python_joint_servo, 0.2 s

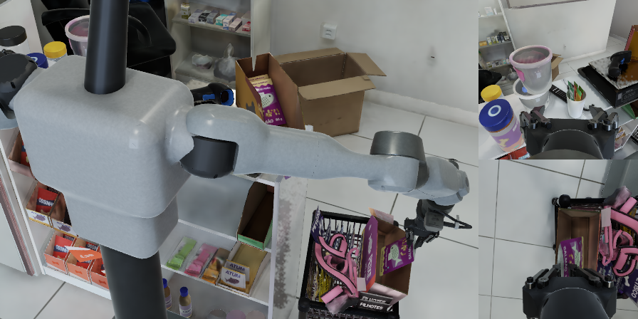R joints 4 26 -82 46 -104 30 33, 469 -586 -164, 20 12 -97, -22 97 7, 16. L joints 134 -48 -113 -123 -52 34 49, 302 441 241, 76 -33 -57, -41 -91 -2, 89. Camera -754 -606 1094, 70 31 -64, 41 -91 0
right.servo_j([0.071, 0.458, -1.437, 0.807, -1.808, 0.530, 0.582])
right.gripper.move(0.016)
left.servo_j([2.339, -0.836, -1.974, -2.155, -0.910, 0.585, 0.860])
left.gripper.move(0.089)

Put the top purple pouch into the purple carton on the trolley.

right.servo_j([-0.011, 0.557, -1.478, 0.696, -1.724, 0.464, 0.579])
right.gripper.move(0.001)
